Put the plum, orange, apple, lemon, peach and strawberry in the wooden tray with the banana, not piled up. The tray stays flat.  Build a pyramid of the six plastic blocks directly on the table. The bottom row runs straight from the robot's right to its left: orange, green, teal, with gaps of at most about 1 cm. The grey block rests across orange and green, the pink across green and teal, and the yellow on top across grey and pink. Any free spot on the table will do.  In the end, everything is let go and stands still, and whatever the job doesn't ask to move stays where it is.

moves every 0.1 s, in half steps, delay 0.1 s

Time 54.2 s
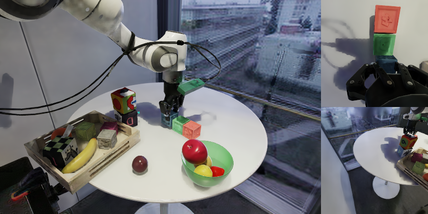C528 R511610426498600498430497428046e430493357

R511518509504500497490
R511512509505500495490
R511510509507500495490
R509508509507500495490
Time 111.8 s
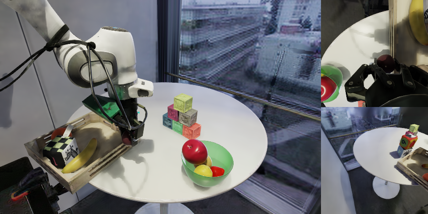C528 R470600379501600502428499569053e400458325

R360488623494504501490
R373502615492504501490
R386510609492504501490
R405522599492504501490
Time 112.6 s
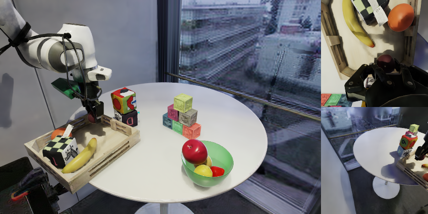C528 R433602412498600502428498569053e393459333

R488566551496504498490
R499558536
R507550527
R511536522
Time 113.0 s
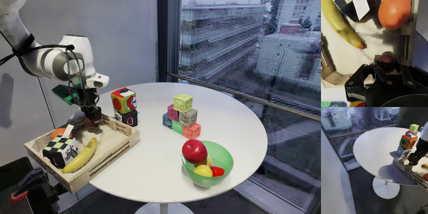C528 R428610417498600501428498569053e396462341

R510526519
R510516519
R510512517
R510508517
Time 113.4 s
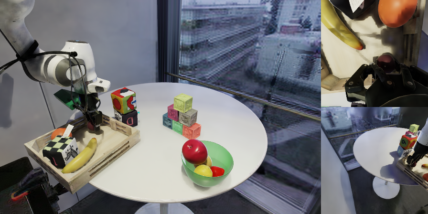C528 R428615417498600501428498570053e398465345

R510504515
R508502515
R508502515
R508502515
R508502515
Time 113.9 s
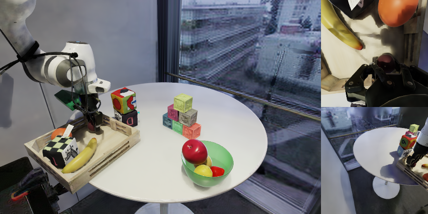C528 R429616418498600501428498570053e398465345

R507502511
R507502507
R506502501
R504500497
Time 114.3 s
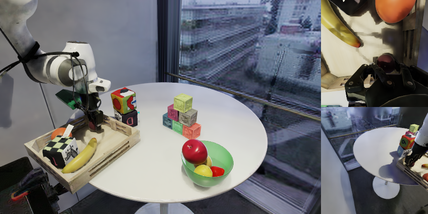C528 R429616420499600501429499570053e398466347

R503498494
R501498494
R499496496
R499496496
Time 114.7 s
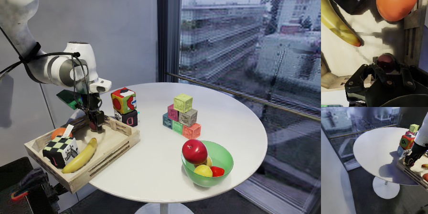C528 R430617420500600501429499570053e399466347

R498496498
R498496498
R498496498
hold
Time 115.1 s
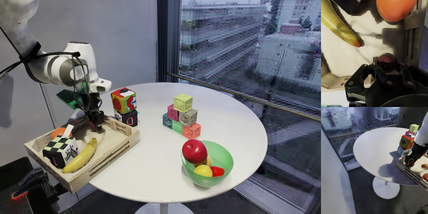C528 R430617420499600500429500570053e399466347

hold
R500496498500500498536
R500496498500500498536
R498496498500500500536
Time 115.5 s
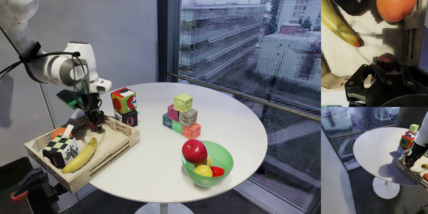C528 R430617420500600500429500570057e398466347

R498498498500500500528
R498500498500500500520
R498500498500500500511
hold
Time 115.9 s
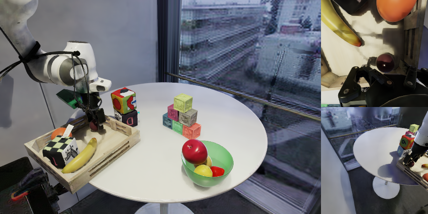C528 R430616420500600500429500570086e398466347

hold
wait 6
R502482496
R504466497
R519432478500510500500
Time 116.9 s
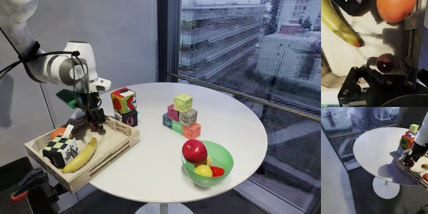C528 R430616419500600500429500570089e398465346

R535406460500518500500
R563386431502530500500
R582376410502540500500
R598382393502548500500
